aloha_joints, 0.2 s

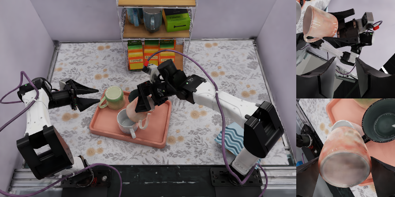R joints 44 95 76 -24 -28 20, 247 61 184, 14 78 -62, 64 -54 -54, 86. L joints 25 80 64 -76 74 -26, 244 235 266, 40 -87 -29, 54 -3 84, 37. Camera -185 26 975, 50 2 -86, 0 -100 -3
[0.444, 1.396, 1.122, -1.335, 1.286, -0.460, 0.41, 0.771, 1.665, 1.332, -0.427, -0.480, 0.356, 0.95]

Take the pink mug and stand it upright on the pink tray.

[0.467, 1.386, 1.077, -1.358, 1.266, -0.442, 0.39, 0.743, 1.616, 1.217, -0.049, -0.616, 0.560, 0.50]
